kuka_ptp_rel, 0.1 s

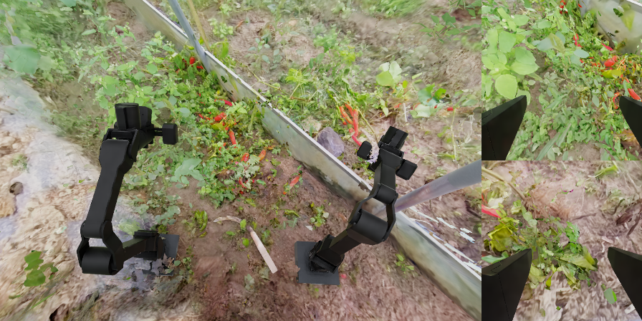R joints -29 95 66 -21 18 0, 352 -547 152, 38 -57 -73, -64 -73 23, 70. L joints -1 70 73 -43 1 0, 355 285 300, 76 -2 -64, -2 -100 1, 86. Camera -129 -19 996, 47 2 -88, 5 -100 0

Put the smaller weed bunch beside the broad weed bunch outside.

R: PTP_REL {A1 1.54, A2 -0.69, A3 0.98, A4 -1.90, A5 -0.09, A6 1.38}
R: GRIP(69.7)
